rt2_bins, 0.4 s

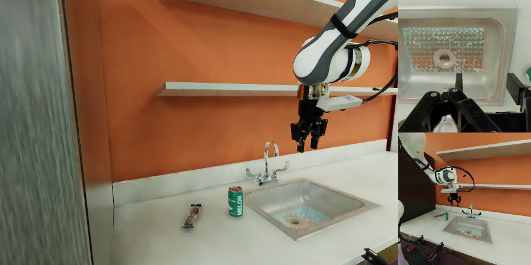R 413 -128 268, 13 -9 -99, 1 100 -9, 55. Camera -45 457 415, 92 -38 -13, -38 -92 -3

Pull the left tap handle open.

0 208 128 106 134 90 113 255
